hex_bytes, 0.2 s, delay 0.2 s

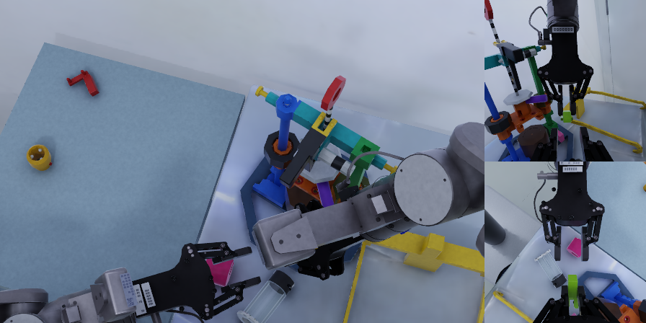R 56 876 270, -52 86 -1, -30 -17 94, 11. L 4 884 254, 96 -1 29, 29 16 -94, 29. Camera 1031, 0 91 41, 100 0 0

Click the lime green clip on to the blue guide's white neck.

8008008007FB7FB7FCFFF7F87FD848800800800949
